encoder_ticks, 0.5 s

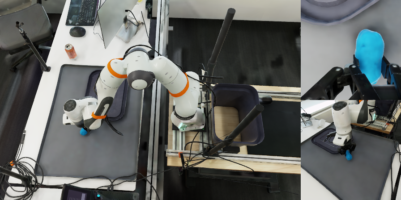R joints -6 37 16 -110 -17 146 -36, -117 610 28, 0 0 -100, -53 -85 0, 36. Camera -618 160 1478, 45 3 -89, 7 -100 0
1984,2466,2235,791,1853,3706,1644,36

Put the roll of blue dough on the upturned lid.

1920,2327,2237,658,1915,3709,1708,0
